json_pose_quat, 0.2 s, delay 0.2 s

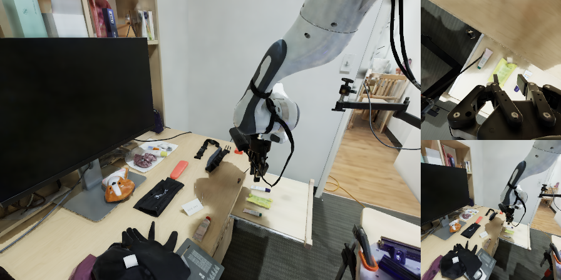R 477 -255 69, -2 2 -100, 67 -74 -2, 40. Camera 267 386 550, 48 -74 -46, -82 -57 5
{"arm": {"position": [0.477, -0.255, 0.069], "rotation": [0.010, -0.932, -0.361, 0.005], "gripper": 0.040}}

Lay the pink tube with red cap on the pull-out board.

{"arm": {"position": [0.484, -0.190, 0.075], "rotation": [0.001, -0.875, -0.484, -0.001]}}
